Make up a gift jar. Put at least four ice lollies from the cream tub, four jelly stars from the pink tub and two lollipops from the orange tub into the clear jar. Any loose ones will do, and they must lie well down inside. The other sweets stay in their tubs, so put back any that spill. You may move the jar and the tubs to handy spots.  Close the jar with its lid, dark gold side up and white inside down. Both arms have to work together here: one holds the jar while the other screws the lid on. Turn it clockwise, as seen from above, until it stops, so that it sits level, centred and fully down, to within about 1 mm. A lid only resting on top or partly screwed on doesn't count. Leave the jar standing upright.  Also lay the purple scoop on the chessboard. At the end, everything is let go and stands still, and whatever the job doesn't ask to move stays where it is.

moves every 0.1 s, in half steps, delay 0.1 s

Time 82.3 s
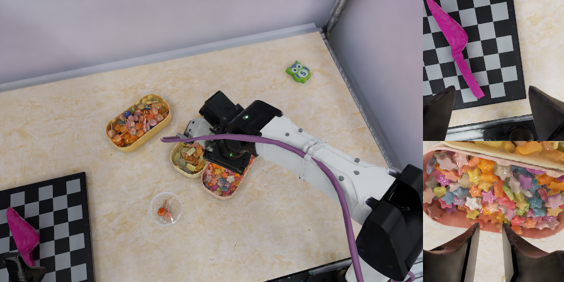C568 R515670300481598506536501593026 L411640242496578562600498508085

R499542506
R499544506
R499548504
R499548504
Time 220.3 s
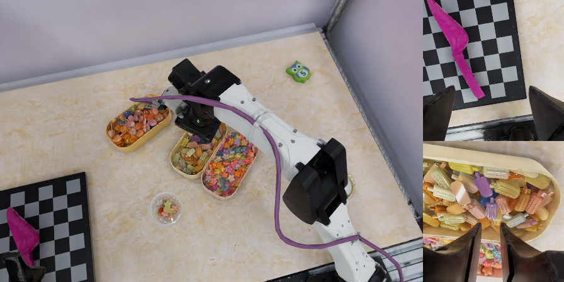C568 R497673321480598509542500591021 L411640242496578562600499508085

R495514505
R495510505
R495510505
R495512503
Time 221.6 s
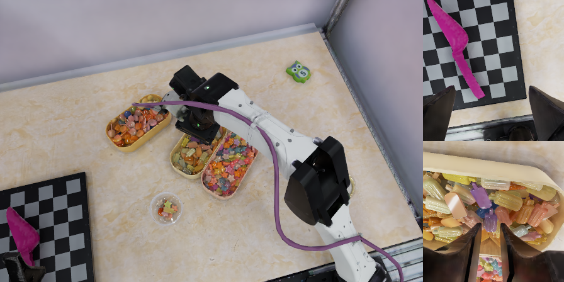C568 R497678321479597510542500591021 L411640242496578562600499508085

R497512503
R497508503
R497508503
R500508500
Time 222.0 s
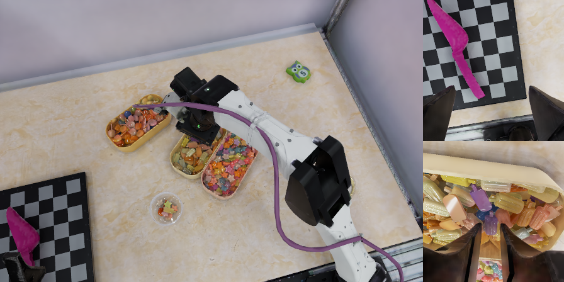C568 R497679321479597510542500591021 L411640242496578562600499508085

R500508500
R500508500
R500508500
R500508500
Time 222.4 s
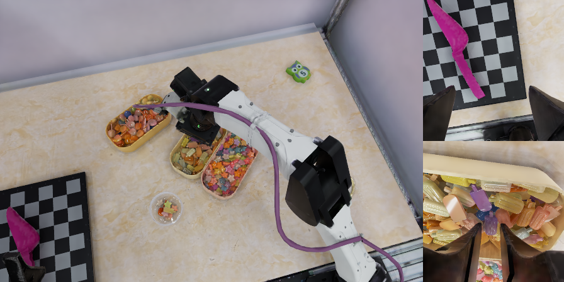C568 R497679321478597511542499591021 L411640242496578562600499508085

R500508500
R500508500
R500508500
R500508500
R500508500
R500508500
R500508500499500498485
R500508500499500498484
R500506500499500498490
R502506499499500498494
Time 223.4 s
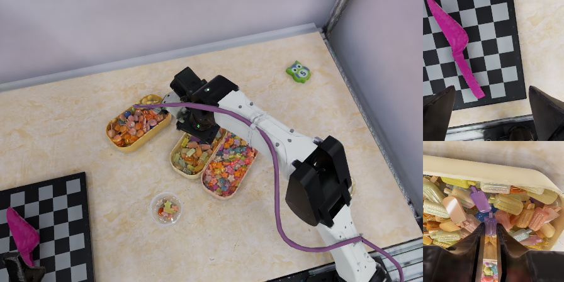C568 R496679322478597511542499591013 L411640242496578562600499508085

R502506499499500498494
R502506499499500498494
R502506499
R502506499
R500506498
R500506498
R500506498
R500506498
R500504498
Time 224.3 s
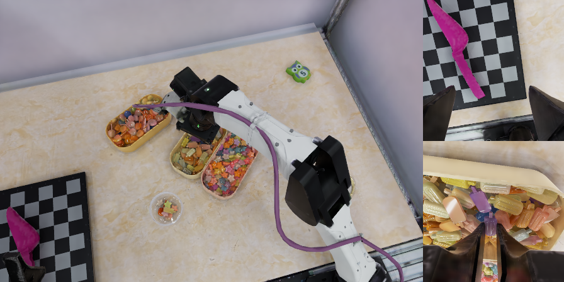C568 R496679322478597511542499591013 L411640242496578562600499508085

R500504498
R500504498
R500504498
R500498498
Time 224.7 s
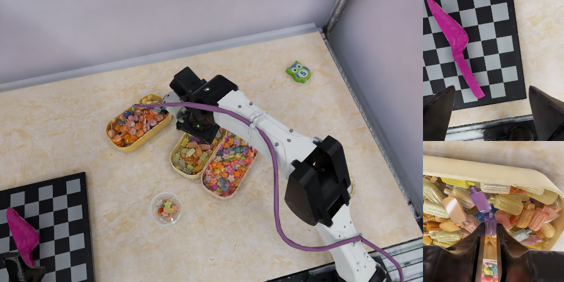C568 R496679322478597511542499591013 L411640242496578562600499508085

R500492498
R500464498501500502490
R500434498505500505490
R500394500512500511490
R497356503518500517490
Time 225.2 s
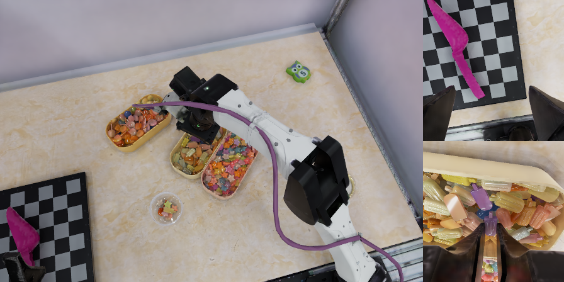C568 R497678321479597509542500591013 L411640242496578562600499508085

R495354503518500517490
R495352503518500517490
R473372460515500516490
R455398415509498513490
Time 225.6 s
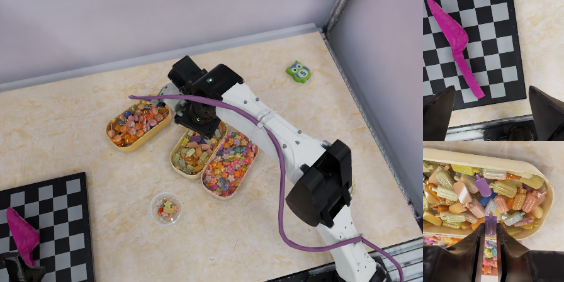C568 R496668322476596513542498591013 L411640242496578562600499508085

R437420371506496510490
R423434351503496511490
R422444355503498513490
R423446368504504516490
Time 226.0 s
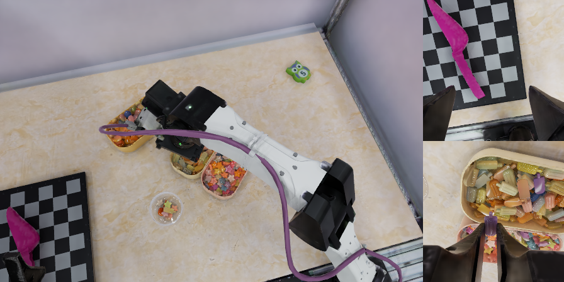C568 R485664302477597509536500593013 L411640242496578562600499508085

R425448377504506516490
R425448377506508516490
R444468408506508516490
R461490441506510516490
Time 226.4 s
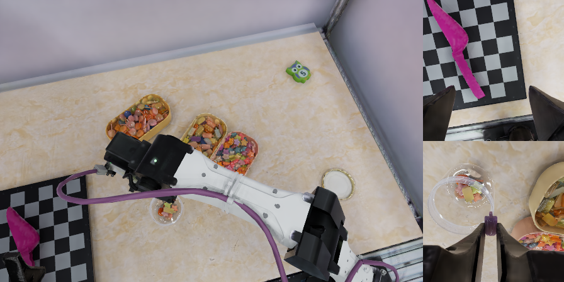C568 R474664279476597507532501595013 L411640242496578562600499508085

R483490486506512516490
R493470513508512516490
R488448524509510521490
R488440524509508521490
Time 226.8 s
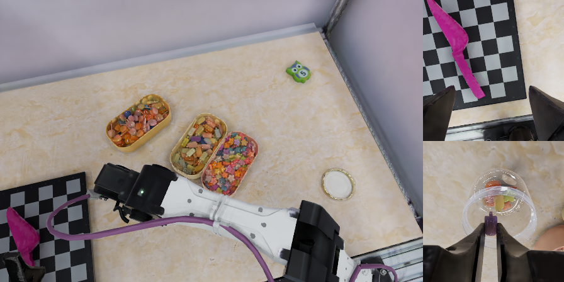C568 R471670271478597506532502595013 L411640242496578562600499508085

R495442521508508518490
R497442520508508516490
R500444518507506514490
R499454514505504512490
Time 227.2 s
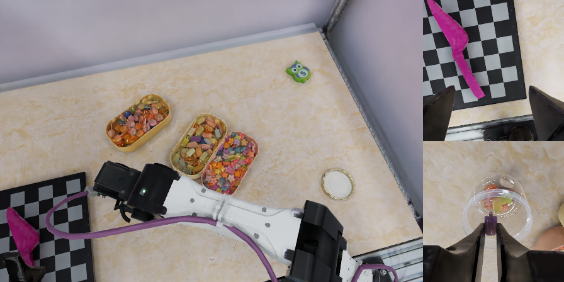C568 R470668272474596508534501594013 L411640242496578562600499508085

R500472508502502507490
R500492502
R500506498
R499508498
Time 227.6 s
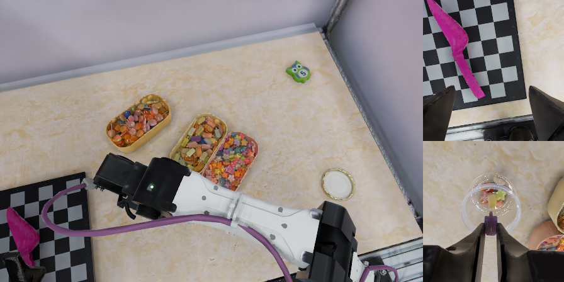C568 R470662274470595511536501593013 L411640242496578562600499508085

R500508498
R500508498
R500508498
R500506498
R500506498
R500506498
R500506498
R500506498
R500506498
R500506498
R500506498
R500506498
R500506498
R500520498
R500532498
R500544500
R498548500
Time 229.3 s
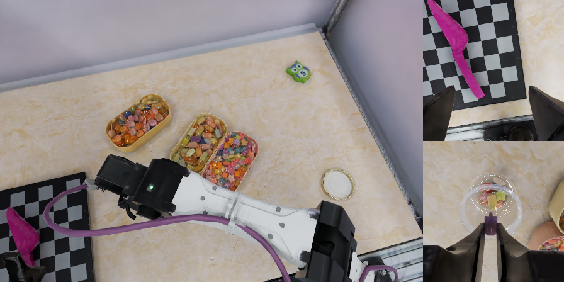C568 R470665274471595510536501593013 L411640242496578562600499508085

R493542502
R489526503
R488522505502500507490
R491518504503500505490
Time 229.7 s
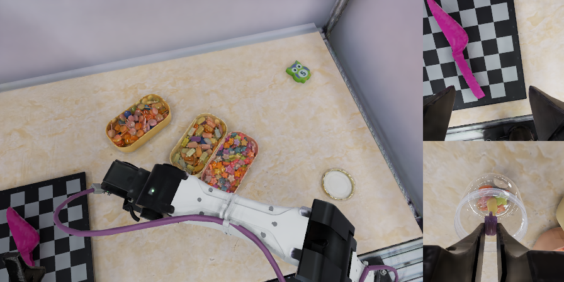C568 R471670273472596510536501593013 L411640242496578562600499508085

R493522502
R495520503
R493520502
R496524501
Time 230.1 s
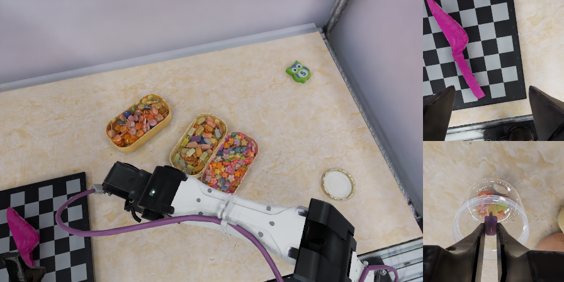C568 R470673273471595510536501593013 L411640242496578562600499508085

R495518503501500502514
R495514503501500502508
R497510503501500502506
R498508501
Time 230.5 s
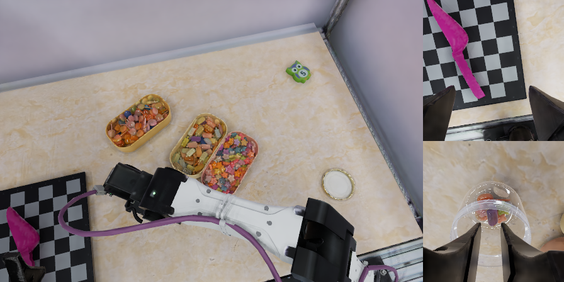C568 R470675274471595510536501593022 L411640242496578562600499508085

R500508502
R498506501
R500504502
hold
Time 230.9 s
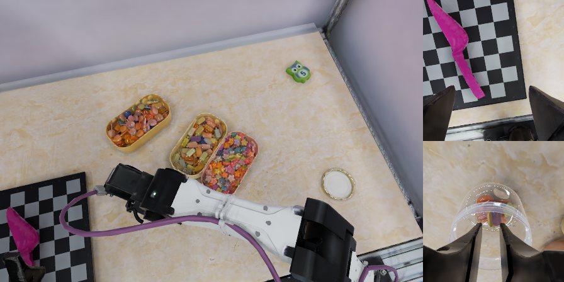C568 R470676274470595510536501593020 L411640242496578562600499508085

hold
hold
hold
hold
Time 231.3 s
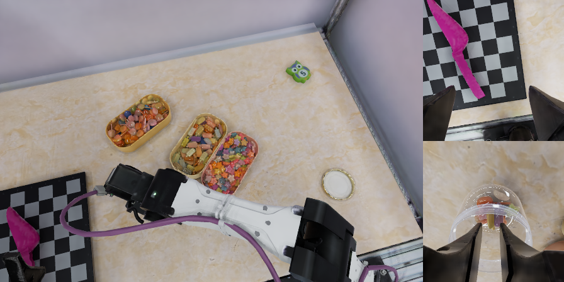C568 R470676274470595511536501593020 L411640242496578562600499508085

R502482500
R502464500
R502426500
R500386502
R495382503
R504406501
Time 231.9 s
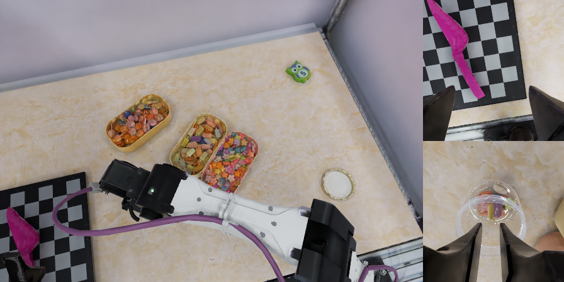C568 R468667274468594511536501593020 L411640242496578562600499508085

R531452524502470490500
R547478553506442485500
R551492585512416484500
R551496603514398485500
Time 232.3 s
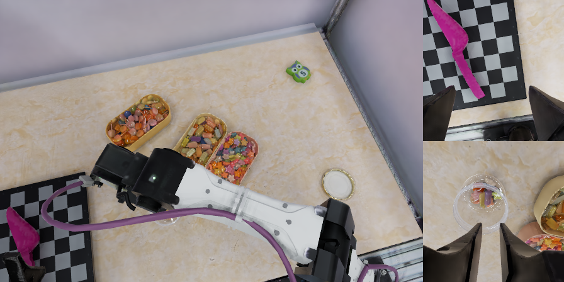C568 R471658280468594510525497597020 L411640242496578562600499508085

R549498601515386487500
R543496593515378489500
R542496589513374489500
R538494588513372491500
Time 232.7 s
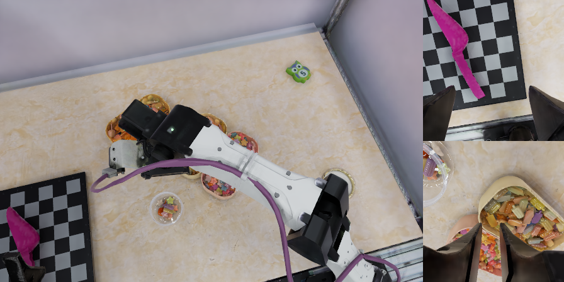C568 R479659299472596504479489597020 L411640242496578562600499508085

R532522563508394492500
R531550534502414490500
R518544500498442493500
R501522488496462499500
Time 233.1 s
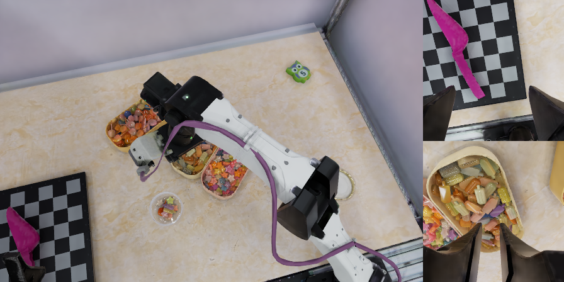C568 R485664312477597498439487578020 L411640242496578562600499508085

R486496488497478505500
R484488488496486507500
R487488486496490507500
R487488485496492507500
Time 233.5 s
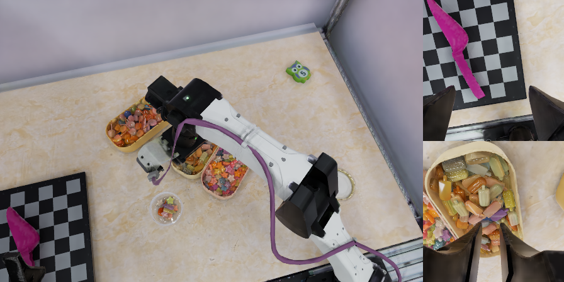C568 R486667313479598496431488571020 L411640242496578562600499508085

R491488487497494505500
R494488490
R496488493
R498488493
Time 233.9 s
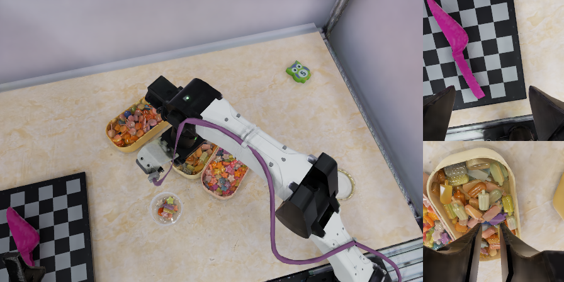C568 R485667312477597493429488570020 L411640242496578562600499508085

R499488496
R499490496
R501492496
R500494498
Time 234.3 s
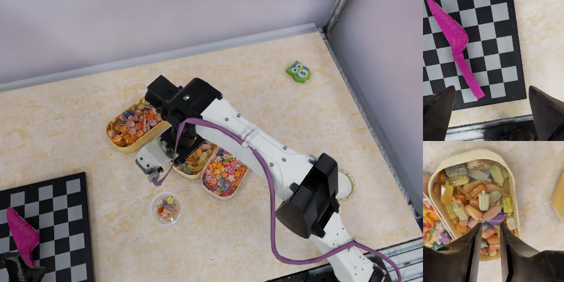C568 R485666311476597493429488569020 L411640242496578562600499508085

R500496498
R502496500
R502496500
R502496500
R502496500
R502496500
R502496500
R502496500
hold
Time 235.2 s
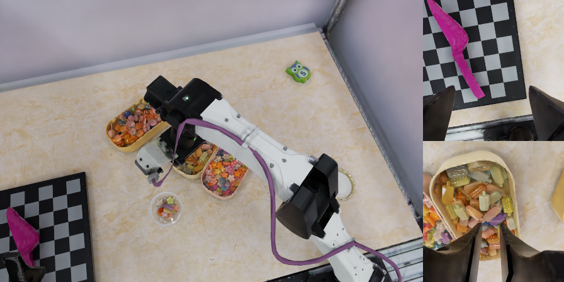C568 R484666311476597493429487569020 L411640242496578562600499508085

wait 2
R502504500
R502504500
R500506498498500500505
R501510494498500500505
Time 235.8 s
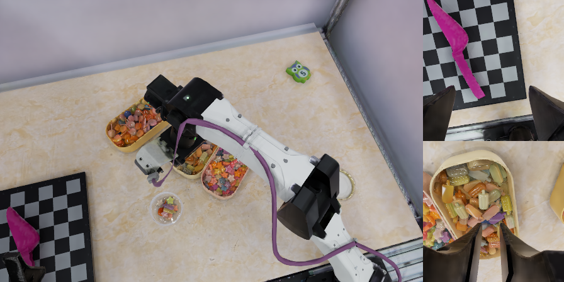C568 R484665311476597493429487569020 L411640242496578562600499508085

R501516494
R499522494
R494520499
R491520502
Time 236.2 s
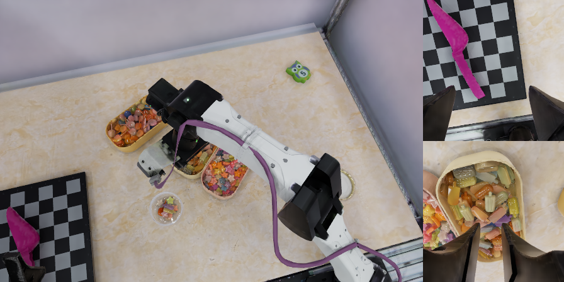C568 R486667310478597492429490569024 L411640242496578562600499508085

R489520503
R488520505
R488520505
R490522506
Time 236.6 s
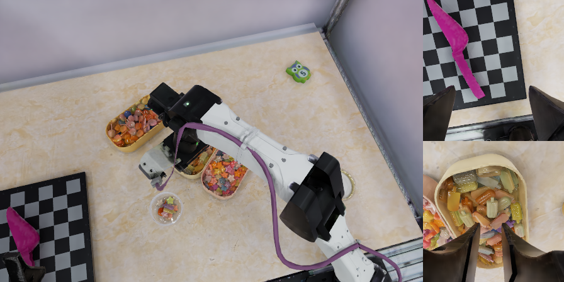C568 R486670309478597492429490569024 L411640242496578562600499508085

R491520504
R491520504
R491514504
R490512506
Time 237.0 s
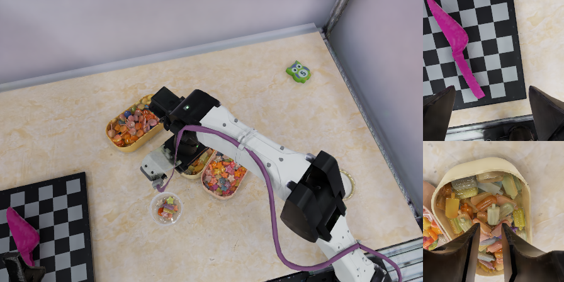C568 R486674309478597492429490569024 L411640242496578562600499508085

R491514504
R493512504
R493510502
R493504502
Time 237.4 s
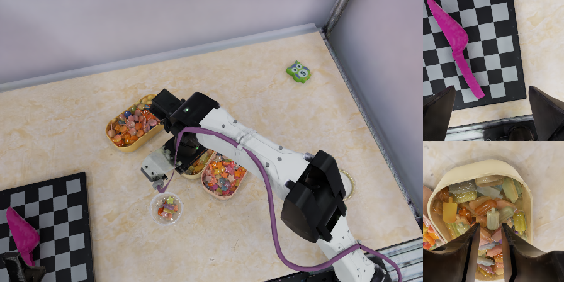C568 R486676310477597492429489569024 L411640242496578562600499508085

R493502502
R493502502
R495502503
R496502501
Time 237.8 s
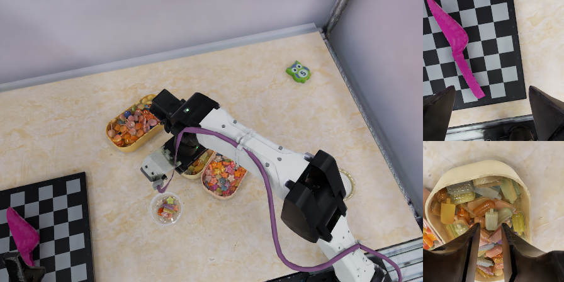C568 R485676310477597493429488569024 L411640242496578562600499508085

R496502499
hold
hold
R498506500
